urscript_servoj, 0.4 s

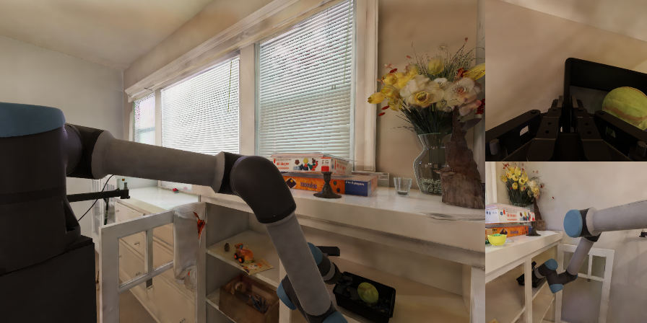R joints -226 10 55 -204 -75 -32, 716 -463 -347, 69 -35 -64, -24 -94 25, 8. Camera -119 -448 148, 90 44 -3, 44 -90 -1
servoj([-3.9495, 0.1724, 0.9617, -3.5568, -1.3150, -0.5577])
rq_move(231)

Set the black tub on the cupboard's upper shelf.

servoj([-3.9471, 0.1760, 0.9526, -3.5474, -1.3210, -0.5608])
rq_move(171)
